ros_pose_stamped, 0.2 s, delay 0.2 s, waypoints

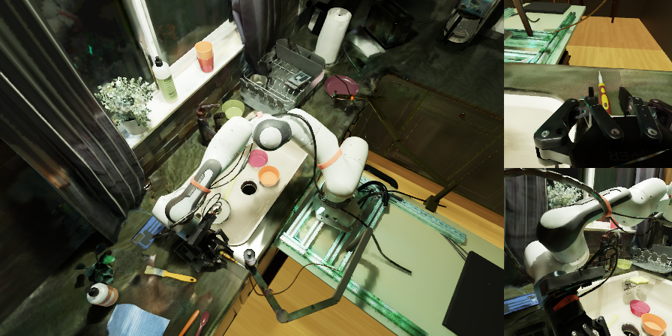R 481 -192 29, -14 87 -48, 99 15 -1, 45. Camera 652 64 1182, -41 -32 -85, -62 79 0
pose: {position: {x: 0.4806, y: -0.1924, z: 0.0291}, orientation: {x: -0.563, y: -0.651, z: -0.329, w: 0.389}}
gripper: {position: 0.0455}

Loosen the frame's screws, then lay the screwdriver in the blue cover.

pose: {position: {x: 0.4793, y: -0.1916, z: 0.0126}, orientation: {x: -0.565, y: -0.656, z: -0.327, w: 0.378}}
gripper: {position: 0.0461}
